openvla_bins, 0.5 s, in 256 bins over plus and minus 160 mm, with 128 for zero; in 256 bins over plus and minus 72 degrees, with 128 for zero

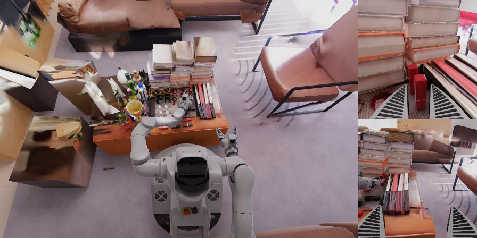R 326 60 1292, 2 -66 75, 100 -2 -5, 119. L 94 -228 1614, 31 -64 70, 95 28 -15, 39. Camera 1383, -1 -46 -89

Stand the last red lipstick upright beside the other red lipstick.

128 128 128 128 128 128 251 116 147 88 128 128 128 84
